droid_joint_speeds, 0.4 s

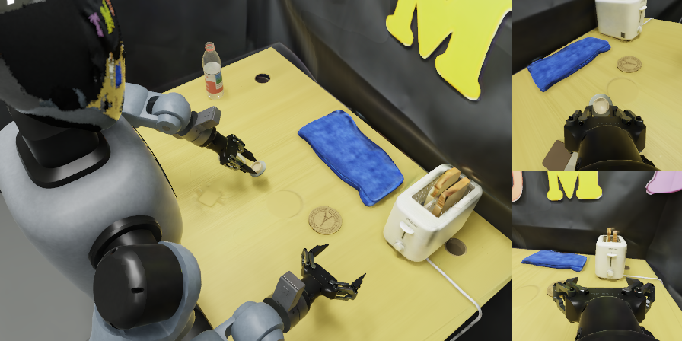R joints -98 80 34 128 8 -14 -6, 415 -218 137, 95 14 -29, 15 -99 3, 103. L joints 61 -26 -2 -123 -44 40 -2, 430 172 79, 58 -37 -73, -67 -73 -16, 36. Camera -30 -500 1026, 37 53 -76, 82 -57 -1

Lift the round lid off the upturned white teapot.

[0.00, 0.00, 0.00, 0.00, 0.00, 0.00, 0.00, 0.00, -0.16, -0.04, 0.32, 0.14, 0.00, -0.14, -0.08, 1.00]
